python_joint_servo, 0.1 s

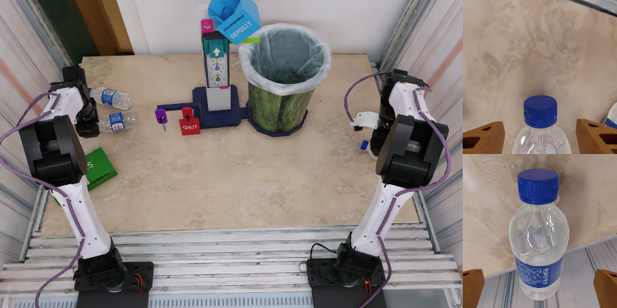R joints -19 119 95 -65 15 -83, 363 -476 84, -7 -26 -96, 90 -44 5, 80. L joints 14 124 95 -44 -9 -91, 463 442 61, 25 23 -94, 93 22 30, 48. Camera -168 -5 967, 49 0 -87, -2 -100 -1
right.servo_j([-0.326, 2.074, 1.656, -1.138, 0.264, -1.451])
right.gripper.move(0.080)
left.servo_j([0.239, 2.156, 1.664, -0.772, -0.155, -1.594])
left.gripper.move(0.048)

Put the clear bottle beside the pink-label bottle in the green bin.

left.servo_j([0.250, 2.189, 1.656, -0.713, -0.119, -1.557])
